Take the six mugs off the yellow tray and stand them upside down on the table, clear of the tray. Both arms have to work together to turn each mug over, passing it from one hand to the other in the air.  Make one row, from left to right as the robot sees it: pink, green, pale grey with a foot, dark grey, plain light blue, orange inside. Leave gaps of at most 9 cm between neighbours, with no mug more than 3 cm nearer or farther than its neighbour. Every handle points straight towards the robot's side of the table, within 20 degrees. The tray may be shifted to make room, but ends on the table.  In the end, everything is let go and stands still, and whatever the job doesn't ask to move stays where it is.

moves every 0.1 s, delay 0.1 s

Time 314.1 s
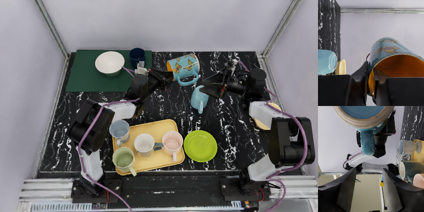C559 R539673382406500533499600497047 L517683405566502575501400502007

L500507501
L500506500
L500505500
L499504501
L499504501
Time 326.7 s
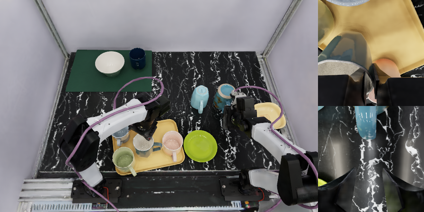C559 R577727366494580560600506502047 L486715344480598507544503590008

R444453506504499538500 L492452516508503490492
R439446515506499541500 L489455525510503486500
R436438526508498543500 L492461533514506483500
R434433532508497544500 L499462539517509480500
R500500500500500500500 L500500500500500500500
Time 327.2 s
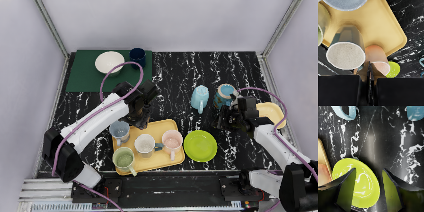C559 R561721362464576554590544497047 L481697349495598518543486589000

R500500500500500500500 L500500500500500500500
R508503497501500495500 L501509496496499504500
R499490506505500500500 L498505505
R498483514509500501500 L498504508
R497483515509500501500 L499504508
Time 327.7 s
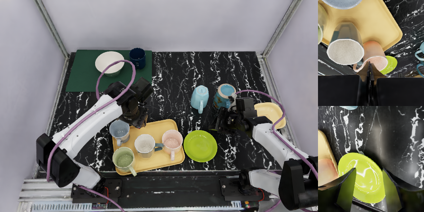C559 R560724358462579547588547493047 L481694348499598519544483588000

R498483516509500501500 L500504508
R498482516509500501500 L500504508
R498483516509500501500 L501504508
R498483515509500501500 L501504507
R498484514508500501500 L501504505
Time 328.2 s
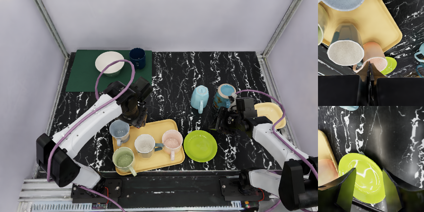C559 R560723359461579548588547494047 L480695349498598519543484589000

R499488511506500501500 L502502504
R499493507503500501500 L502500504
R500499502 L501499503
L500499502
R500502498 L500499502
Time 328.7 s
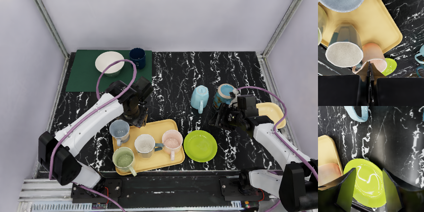C559 R559719363461575554588548497047 L481696349498598518543484589000

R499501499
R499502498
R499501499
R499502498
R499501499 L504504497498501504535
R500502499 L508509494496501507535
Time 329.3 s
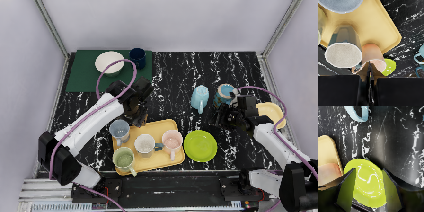C559 R559719363461575554588548497047 L480696350497598519543484589002

R500502499 L512514490494502511529
R500502499 L513518485491502514500
L510516484492501514500
L506513485492500513500
L500507488495499510500
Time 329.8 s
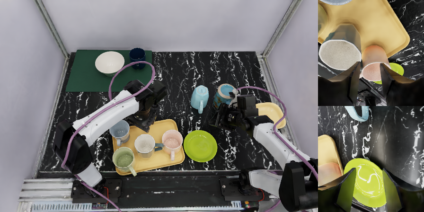C559 R559719362460575553587549497047 L487701349487598513547495588034

L496502490496499507500
L494499492498499504500
L494498493498499503500
L495498493498500503500
L495498493498500503500
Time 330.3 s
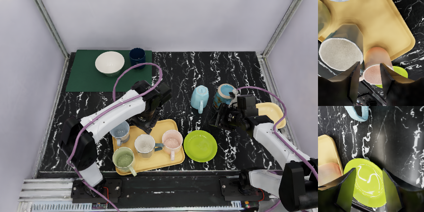C559 R559720362460575553587549497047 L487703348482598511546499589034

L496498494498500503500
L498499495
L499500497
hold
hold
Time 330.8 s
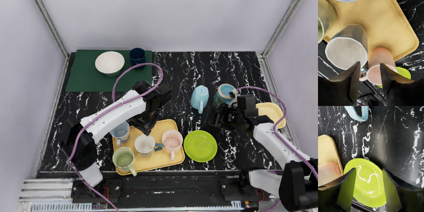C559 R559720362460575553587549497047 L486702346479597509546502589034

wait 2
L501508497500501499500
L502515493500501498500
L503527492
L503534493500501497500
L504533498502501495500
